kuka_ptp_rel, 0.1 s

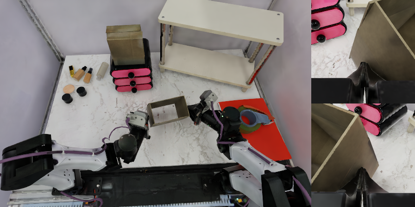R joints 11 63 14 43 -37 -1, 283 -143 166, 66 75 -6, 75 -66 -3, 0. L joints -70 85 27 52 -50 -5, 243 15 162, 94 -34 -7, -33 -94 2, 0. Camera -101 -35 858, 51 2 -86, 0 -100 -2

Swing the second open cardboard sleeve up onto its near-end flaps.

R: PTP_REL {A1 0.09, A2 1.54, A3 1.98, A4 -4.60, A5 0.01, A6 -0.19}
L: PTP_REL {A1 1.24, A2 -0.59, A3 1.04, A4 -5.60, A5 2.27, A6 -4.67}
